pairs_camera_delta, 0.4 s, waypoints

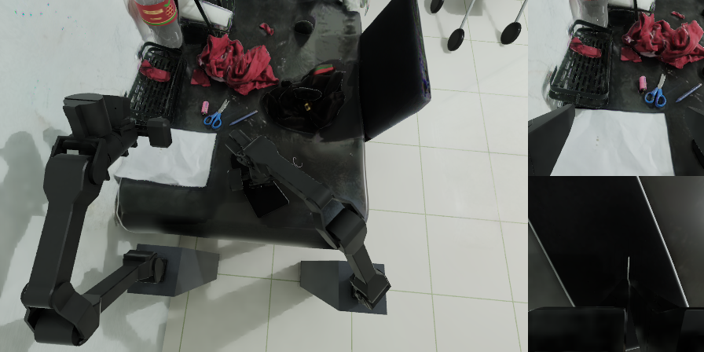R -11 23 850, 1 32 95, 99 -16 5, 0. L -295 -136 638, 5 -54 84, 100 8 -1, 86. Camera 847, 1 -31 -95

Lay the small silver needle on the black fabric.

R: position x=-7 y=+6 z=+7 rotation rx=+0.3 ry=-0.2 rz=+0.4 | L: position x=+0 y=+0 z=-1 rotation rx=+0.1 ry=+0.0 rz=-0.1
